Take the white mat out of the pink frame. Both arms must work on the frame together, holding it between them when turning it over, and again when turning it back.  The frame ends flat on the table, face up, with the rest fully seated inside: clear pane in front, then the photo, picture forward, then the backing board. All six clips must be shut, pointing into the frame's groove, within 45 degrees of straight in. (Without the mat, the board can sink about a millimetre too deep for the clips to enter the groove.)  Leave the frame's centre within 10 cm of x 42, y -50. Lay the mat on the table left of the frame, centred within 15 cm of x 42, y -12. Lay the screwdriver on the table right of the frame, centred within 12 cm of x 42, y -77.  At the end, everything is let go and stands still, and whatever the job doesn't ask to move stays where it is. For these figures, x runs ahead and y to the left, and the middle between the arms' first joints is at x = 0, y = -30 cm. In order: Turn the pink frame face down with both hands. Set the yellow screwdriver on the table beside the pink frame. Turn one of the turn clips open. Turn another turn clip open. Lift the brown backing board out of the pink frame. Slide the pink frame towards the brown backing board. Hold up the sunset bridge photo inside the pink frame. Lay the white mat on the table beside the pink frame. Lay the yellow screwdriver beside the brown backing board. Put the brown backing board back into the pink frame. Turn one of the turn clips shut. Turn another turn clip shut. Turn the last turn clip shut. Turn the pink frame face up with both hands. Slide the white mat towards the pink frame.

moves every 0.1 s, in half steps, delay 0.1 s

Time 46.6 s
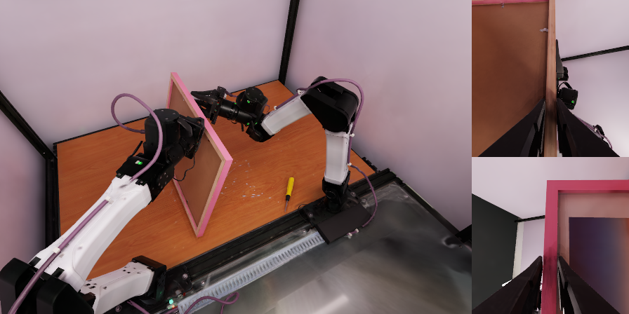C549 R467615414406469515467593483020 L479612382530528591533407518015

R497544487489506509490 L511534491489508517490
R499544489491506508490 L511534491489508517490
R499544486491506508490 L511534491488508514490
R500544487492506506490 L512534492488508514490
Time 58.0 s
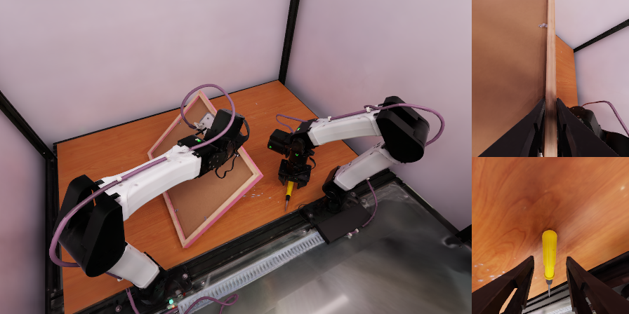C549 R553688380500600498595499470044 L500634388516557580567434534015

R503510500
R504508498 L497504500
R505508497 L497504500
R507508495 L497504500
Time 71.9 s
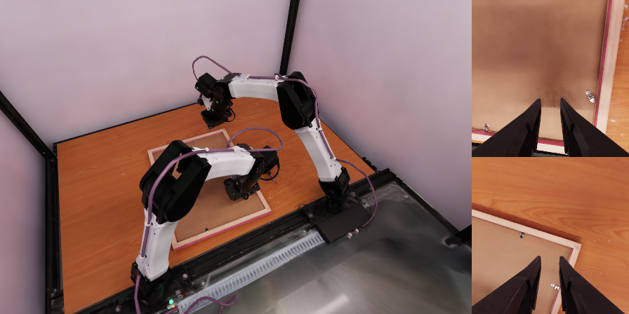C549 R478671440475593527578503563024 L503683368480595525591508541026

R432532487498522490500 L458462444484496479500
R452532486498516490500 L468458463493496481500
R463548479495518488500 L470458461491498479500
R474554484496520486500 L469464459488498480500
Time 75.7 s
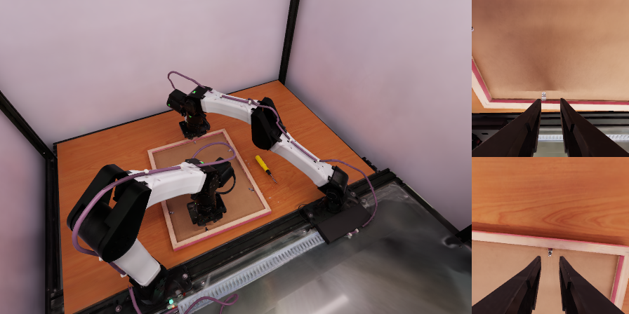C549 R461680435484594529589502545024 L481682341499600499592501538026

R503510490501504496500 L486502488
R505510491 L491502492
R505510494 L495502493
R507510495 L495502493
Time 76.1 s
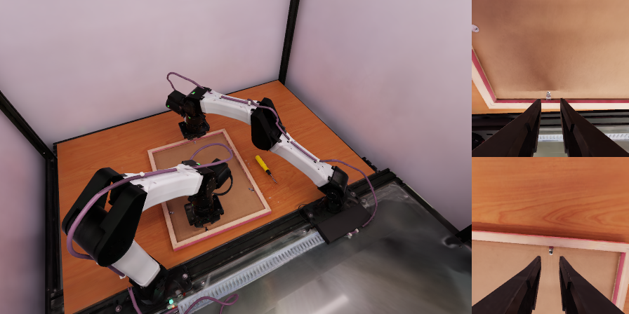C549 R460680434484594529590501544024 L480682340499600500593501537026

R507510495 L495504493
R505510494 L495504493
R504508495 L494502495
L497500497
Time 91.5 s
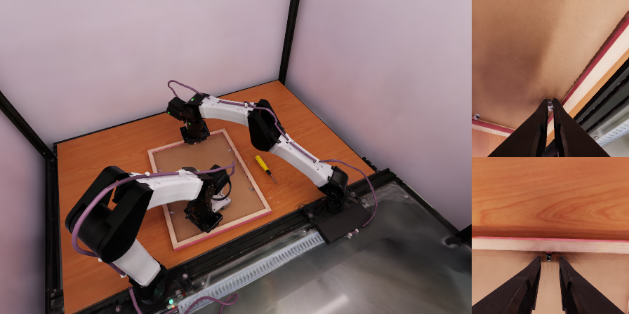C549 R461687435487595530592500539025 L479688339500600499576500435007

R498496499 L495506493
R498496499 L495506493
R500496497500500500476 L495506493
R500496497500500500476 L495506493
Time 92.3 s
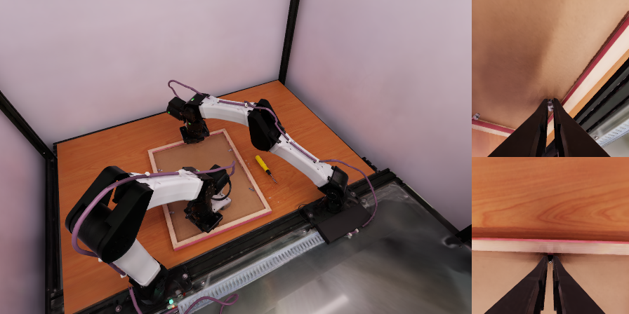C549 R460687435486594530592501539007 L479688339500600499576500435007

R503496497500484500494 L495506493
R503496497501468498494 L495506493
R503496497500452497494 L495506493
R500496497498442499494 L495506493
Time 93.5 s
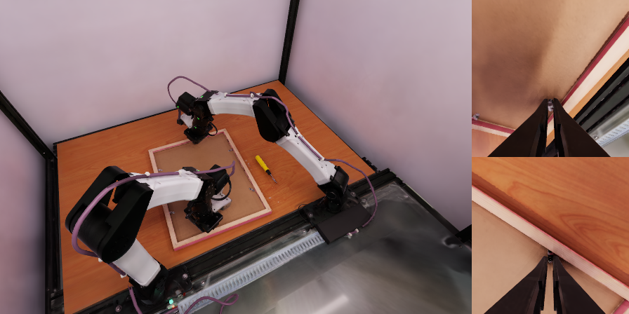C549 R460687435472594518555501583007 L479688339500600499576500435007

R501496496500434500494 L495506493
R503496497500434500494 L495506493
R500496497500432500494 L494506492
R497496497500432500494 L494506492
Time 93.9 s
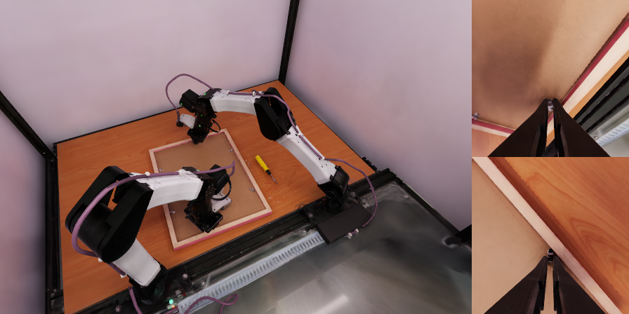C549 R461687434468594509531501595007 L479688339500600499576500435007

R494496498499448502494 L494506492
R494496498499464502494 L494506492
R496496499500478503494 L494506492
R494496500500486503494 L494506492
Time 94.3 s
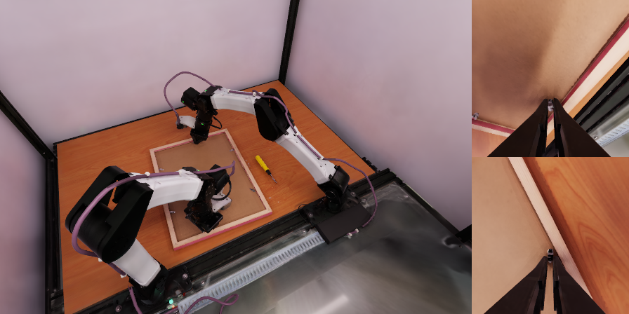C549 R461687434468595503511501599007 L479688339500600499576500435007

R493496499500490503494 L494506492
R493496499500492503494 L494506492
R493496499500492503494 L494506492
R493496499500494503494 L492506494
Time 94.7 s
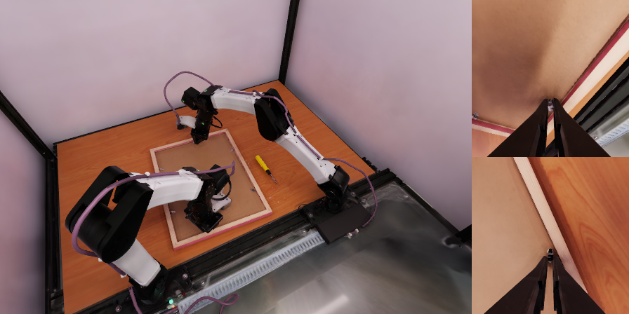C549 R461687434468595501507501600007 L479688339500600499576500435007

R493496499 L494506492
R493496499 L494506492
R493496499 L494506492
R493498499 L494506492
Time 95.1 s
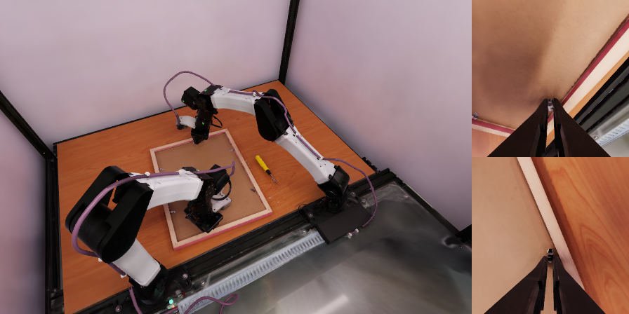C549 R461687434468595501505501600007 L479688339500600499576500434007

R493498499 L494506492
R493496499 L494506492
R494498500 L492506494
R494498500 L494506492
R494498500 L494506492
R494498500 L494506492
R495498503 L494506492
R495498503 L494506492
R496498502 L492506494
R494498500 L494506492
R494498500 L494506492
R496498502 L494506492
R496498502 L494506492
R496498502500502503514 L494506492497504503514
R494498500500502503506 L494506492497504503506
R496498502 L494506492
R505502504 L496506489494504500500
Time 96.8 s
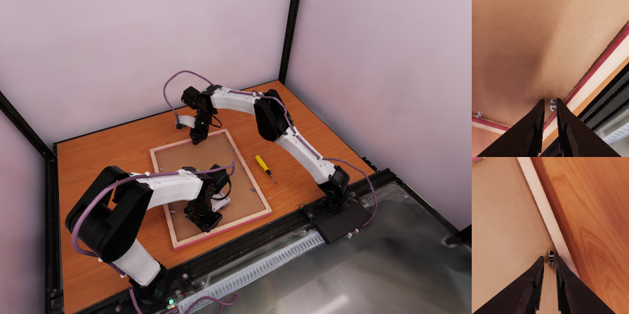C549 R460686434465594500505502600015 L478688340499600500576501435015

R512504502501502493500 L496506489496504502500
R512504502501502493500 L495506491496504502500
R513504500501500493500 L495506491496504502500
R518486497499500492500 L495478491496504502500
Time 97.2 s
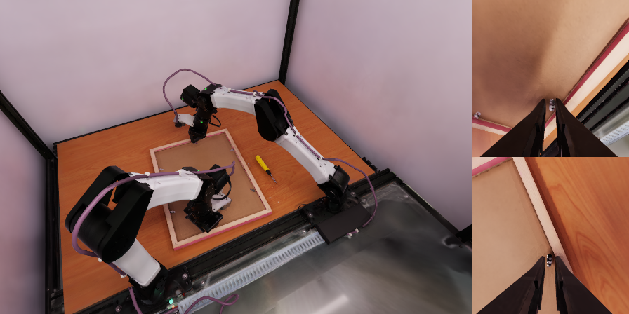C549 R458685435463593501505501600013 L479688340499600500576501435013

R518464494498500490500 L495452491496504502500
R536450486497494487500 L481436513496510502500
R553448477497490485500 L469424537498516499500
R578476466494486476500 L461424553501522498500
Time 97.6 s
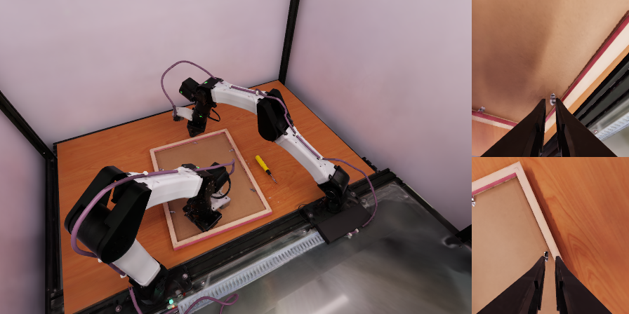C549 R458677436462593504505498600013 L477685340498600498575500434013

R586482463495480472504 L451444558501528498500
R583480470501476474500 L450462557498532499500
R581486472501474474500 L446478562497534500500
R567496476501478477500 L463486544497530500500
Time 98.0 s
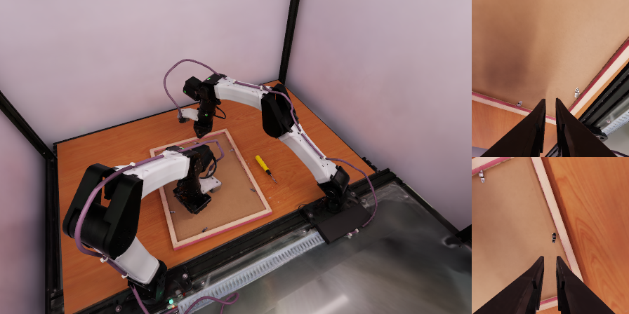C549 R467675432471596500499499600016 L469678351499600499571500430013

R567500476501478477500 L467484548500530500505
R572500474499476476500 L464482556501532498505
R581500469499474473500 L452480572501530498500
R565494476500478479500 L464482556501524498500
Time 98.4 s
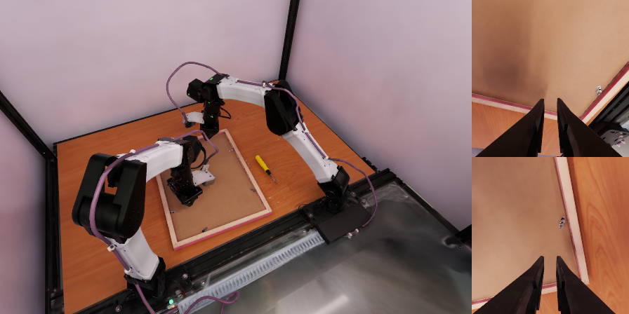C549 R474676430480598499490498599016 L463679359499600498564499423017

R566494477500478479508 L465482551501526498500
R570496475501476477508 L463482553501530498500
R583500470499474473505 L452482569501530498500
R569498474498478477500 L462482554501524498500
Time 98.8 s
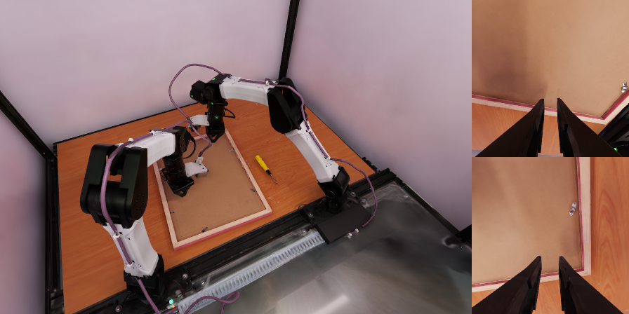C549 R481676427487599500481498598023 L456679368499600498557499418017

R569506474498480480500 L463482550500526500505
R572522474498482480500 L465480551498528499505
R584536469497480479500 L453480568500530500500
R559524482499484486500 L460484550500522500500
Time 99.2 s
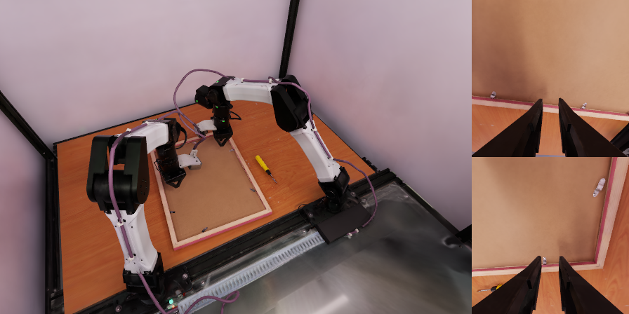C549 R489679424496600498474501596023 L449679378499600498550499413021

R536508491501488493500 L460484545498524499500
R518496500503492497500 L461482546497526500500
R517494496500494497500 L455480559498526499500
R519494493498494496500 L462482549498522499500
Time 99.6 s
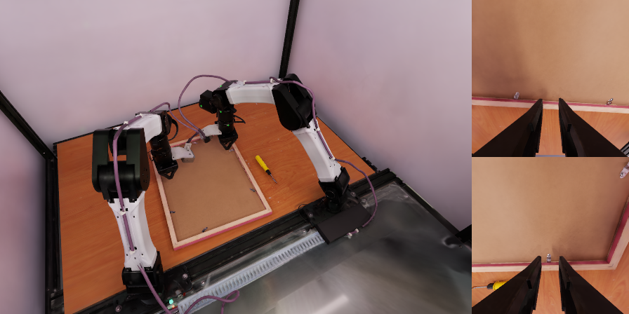C549 R493681423499600499470500595023 L442679387499600499543499410021

R521496491497494495500 L470490530497520500500
R519496490497496495500 L480494520496520499500
R515496494 L482496521498518499500
R511500493 L482496521498516499500
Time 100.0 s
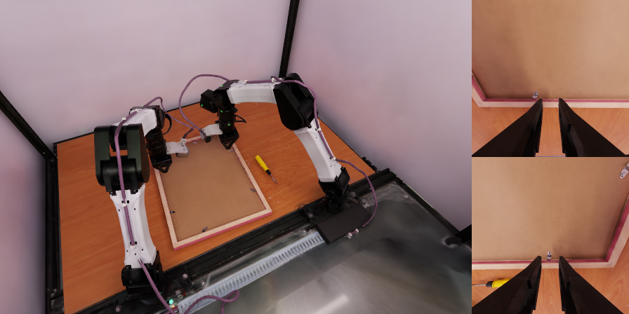C549 R494681423498600500468500595023 L437681394499600498536499407021

R508502494 L483494517498514499500
R507502495 L487490515500512500500
R505502497 L490488515500510500500
L490488512500510500500
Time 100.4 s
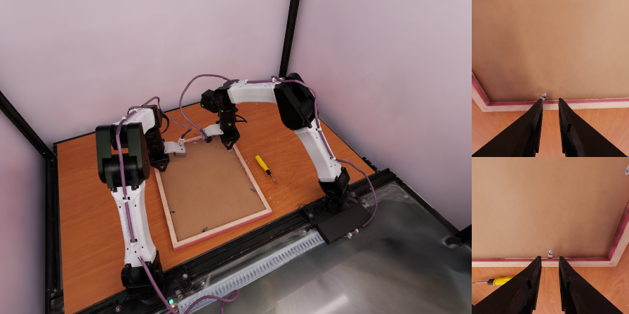C549 R495681423500600499468501595023 L434683397499600498532498405021

L488488514500510500500
L488488511498508499500
L492486506498508499500
L496482502
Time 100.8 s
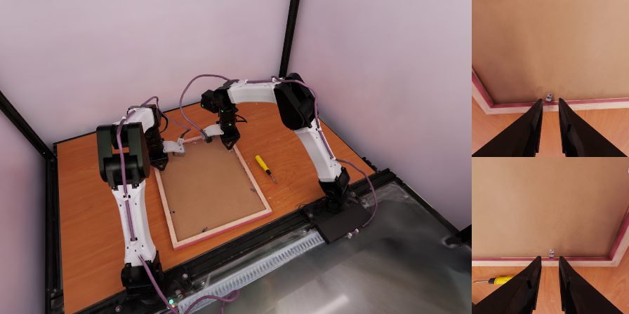C549 R495681422500600498468501595023 L433684399499600498530499405021

L500480500
L501480498
L500480500
L500482500
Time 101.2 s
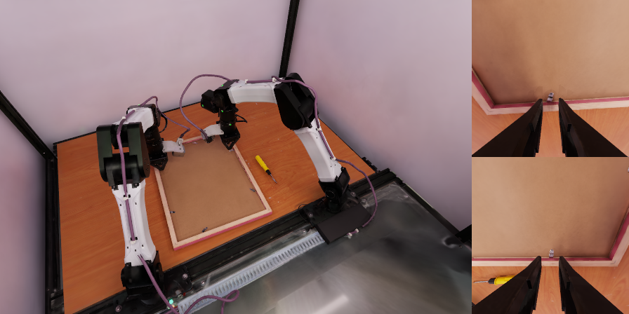C549 R495681422500600498468501595023 L432684399499600498529498404021

L500482500
L500488500
L501492498
L501496498
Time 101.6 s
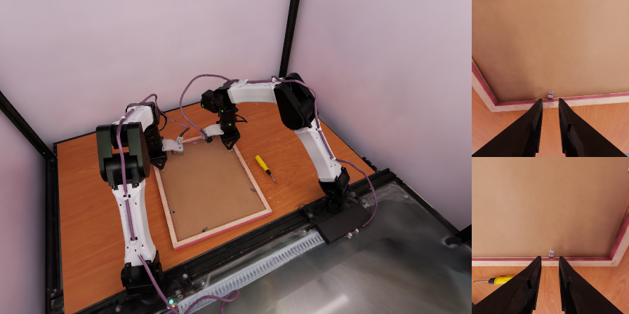C549 R495681422500600498468501595023 L432683399499600497527498404021

L502496501
L500496503
L500496503
L500496503
L500496503
L503496503
L502498501
L502498501
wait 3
R500512503502498501500 L500508503503498500500
R502520504502496501500 L499516504
R502526504 L499522504503496500500
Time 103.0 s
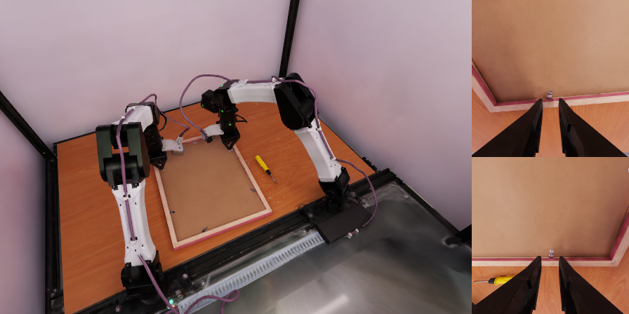C549 R496681422500600498468502595023 L432683399499600497527498404021

R500526506502494501500 L500526500
R496520507502494501500 L498524499
R499524504502494501500 L500526497
R497526503 L500528494
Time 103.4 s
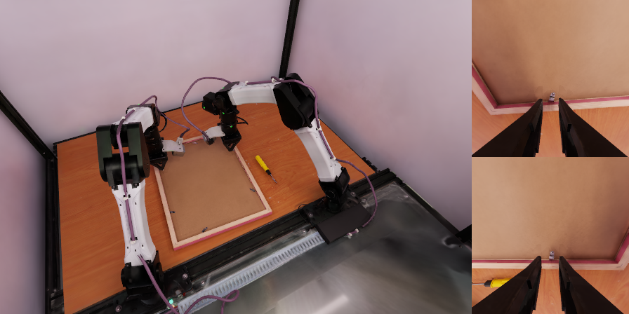C549 R496683423500600498467502594023 L432684400499600499527499404021

R499532502 L499534492
R499528502 L499532492497494500500
R499524502 L500524494
R500522500 L500520497
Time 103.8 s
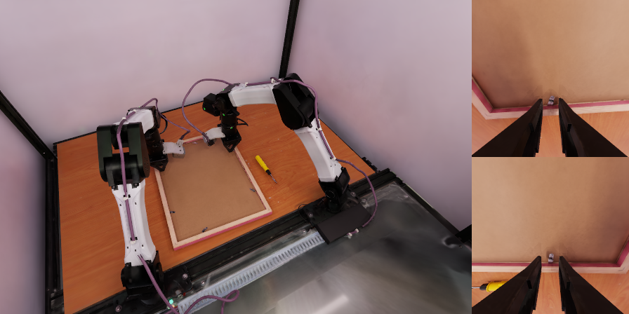C549 R496685423500600499467501594023 L432686399499600499528499404021

R500518500 L500518494
R500518500 L500518494
R500518500 L501518493
R503516500 L500516494
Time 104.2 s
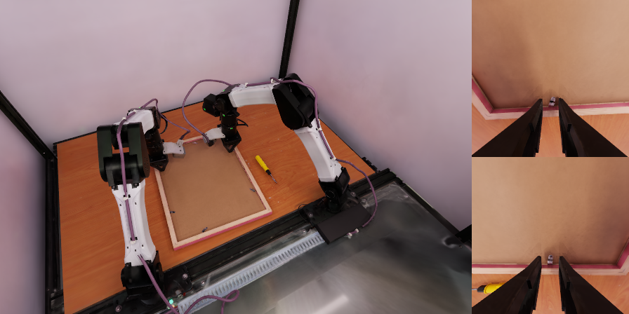C549 R496685423499600499466500594023 L432687400499600500529500404021

R503514500 L500514494
R504510498 L500510497
L500510497
L500508497
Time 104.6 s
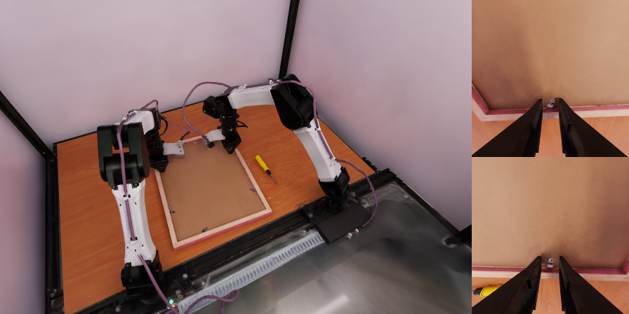C549 R496687423500600499465501594023 L432687399499600499530499405021

L500508497
L500504497
L498504499
L500504497
L500504497
L500504497
L498504499
L498504499
L498504499
L498504499
L500504497
hold
R500500500 L498504499
R500504500
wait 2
R500504500500500500477 L498502499497502500478
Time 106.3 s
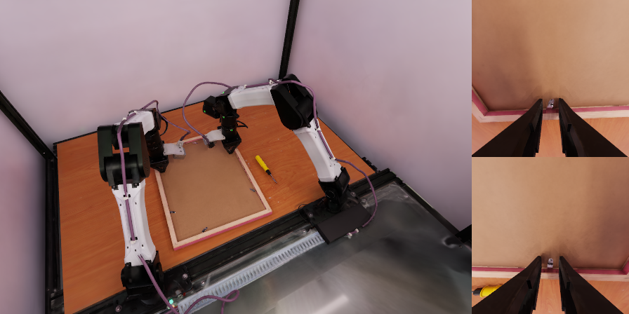C549 R496688423500600499465501594023 L433688399500600499530499405021

R500504500500500500477 L498502499497502500478
R501504498498500499488 L500504497497502500489
R501504498498500499494 L500504500500502500494
R501502498498500499494 L500504500500500500494
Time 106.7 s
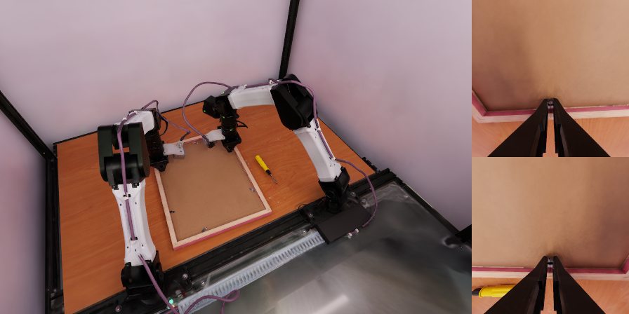C549 R496688423500600500465500594007 L433688399500600498530498405007

R501502498498500499494 L500504500500500500494
R503502497498514499494 L498504499500486500494
R503502497498528499494 L500504497500470500494
R503502497498542499494 L500504497500458500494
R503502497498550499494 L500504497500448500494
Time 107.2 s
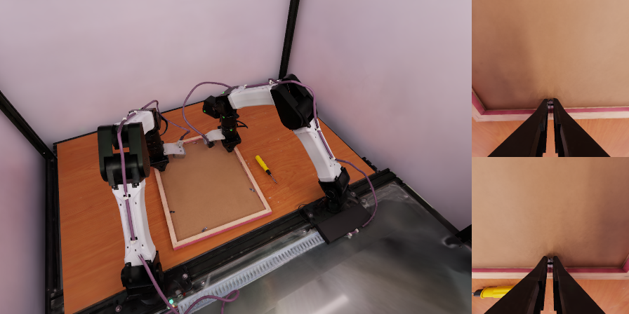C549 R496688423500600500469500595007 L433688399500600498535498406007

R501502496498556499494 L500504497500444500494
R501502496498558499494 L500504497500442500494
R501502496498560499494 L500504497499440502494
R501502496498560499494 L501504496499440502494
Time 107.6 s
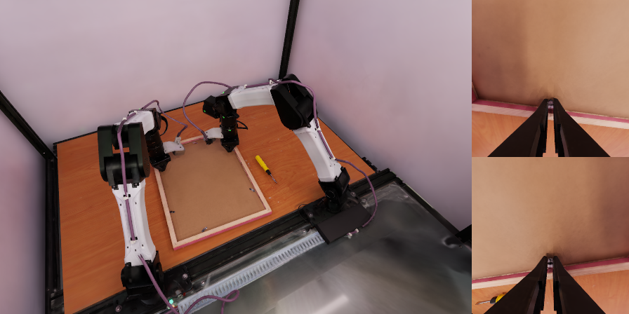C549 R496688424500600500491500600007 L433688399500600498556499417007

R501502496498560499494 L500504494499438502494
R501502496498560499494 L500504497500440500494
R501502496498560499494 L500504497500440500494
R501502496498560499494 L500504497500440500494
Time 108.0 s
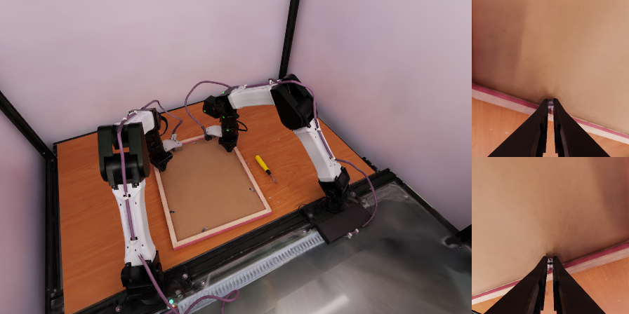C549 R496688424500600500516500599007 L433688399500600498576499435007

R500502494498560499494 L500504497499438502494
R500502494498560499494 L501504496499438502494
R500502494498560499494 L500504494499438502494
R500502494498560499494 L500504497499440502494
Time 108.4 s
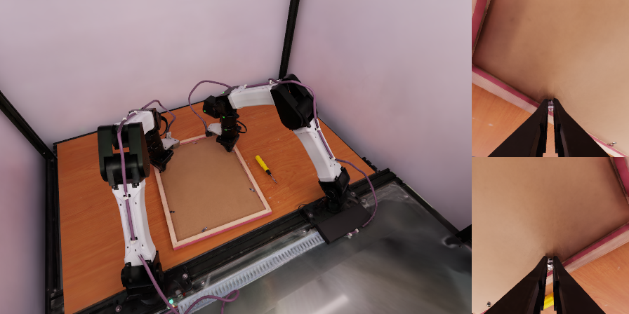C549 R496688424500600500540500592007 L433688399500600498590499457007

R500502494498560499494 L500504497500440503494
R500502494498560499494 L500504497500440503494
R500502494498544499494 L500504497500456503494
R498502493498530499494 L501504496499470502494
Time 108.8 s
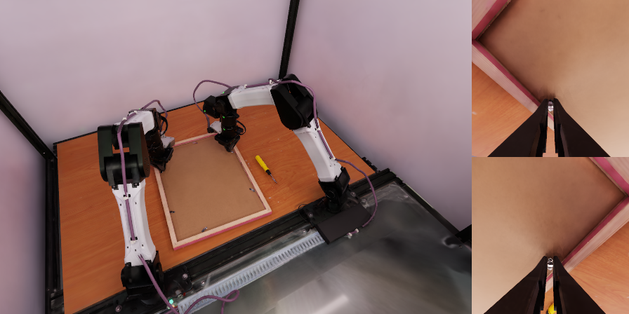C549 R496688424499600500562500579007 L433688399501600498598499482007

R498502493500518500494 L502504494499484502494
R500502494499512502494 L501504496499490502494
R500502494497508500494 L501504496
R502502491498506499494 L501504496
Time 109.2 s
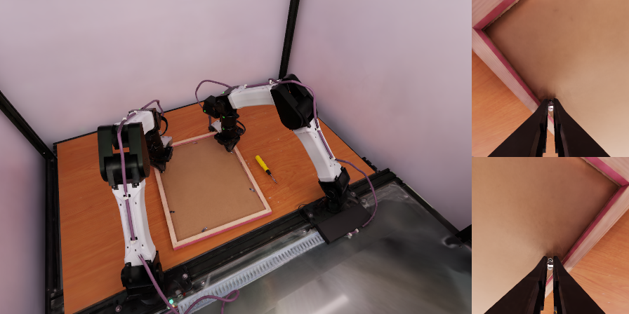C549 R496688424499600500568500573007 L433688399501600498600499491007

R501502490 L501504496
R502502491 L501504496
R504502493 L501504496
R504502493 L501504496499500502514
